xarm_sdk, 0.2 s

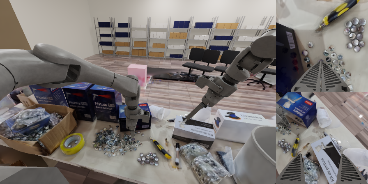R 246 -292 223, 26 22 -94, 64 -77 0, 119. L 240 49 27, -1 0 -100, -100 8 1, 0. Base. Camera -229 25 635, 86 -1 -51, 0 -100 1
right.set_servo_cartesian([246.0, -291.5, 223.1, -179.9, -20.2, 40.0])
right.set_gripper_position(845)
left.set_servo_cartesian([240.2, 49.0, 27.3, 179.7, 0.0, -94.7])
left.set_gripper_position(0)
base.move(0.0, 0.0, 0.0)

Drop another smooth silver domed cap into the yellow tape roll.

right.set_servo_cartesian([245.9, -291.5, 223.0, -180.0, -20.2, 40.0])
left.set_servo_cartesian([239.4, 48.4, 21.5, 179.7, 0.0, -94.7])
base.move(-0.1, 0.1, 0.0)
